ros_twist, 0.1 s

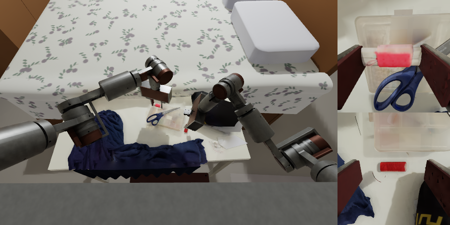R 447 -97 95, 10 29 -95, 95 -30 1, 63. L 560 65 80, 1 0 -100, -32 -95 0, 50. Base. Head 0 60. Camera 66 0 827, 51 0 -86, 0 -100 0

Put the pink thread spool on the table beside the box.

right_twist: {linear: {x: 0.000, y: 0.000, z: 0.000}, angular: {x: 0.00, y: 0.00, z: 0.00}}
right_gripper: {position: 0.062}
left_twist: {linear: {x: -0.014, y: 0.047, z: -0.008}, angular: {x: 0.01, y: 0.07, z: -0.71}}
left_gripper: {position: 0.009}
cmd_vel: {linear: {x: 0.000, y: 0.000}, angular: {z: 0.00}}
head: {pan: 0.00, tilt: 0.00}
